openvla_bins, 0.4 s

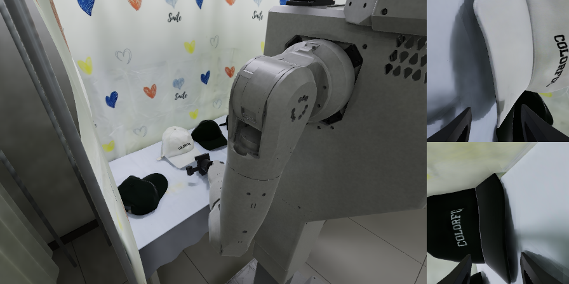R 254 -43 1471, -20 -20 96, 8 97 22, 48. L -86 104 1232, -51 -13 85, -20 -94 -26, 47. Base. Camera 826, 0 -83 -56

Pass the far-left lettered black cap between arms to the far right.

126 128 131 133 127 129 139 129 135 133 127 129 128 139 128 128 128
